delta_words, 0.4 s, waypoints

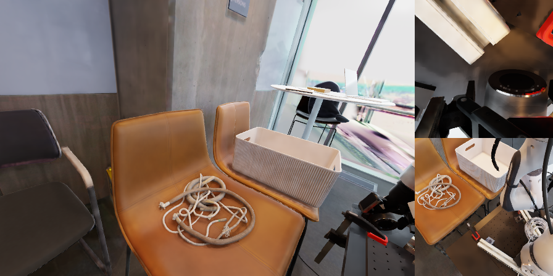R 585 390 362, 7 98 16, -96 2 27, 85. Camera 407, 5 41 91, 99 -12 0

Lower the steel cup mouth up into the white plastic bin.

R right 2 up 22 away 14 tipnear 20 tipleft 6
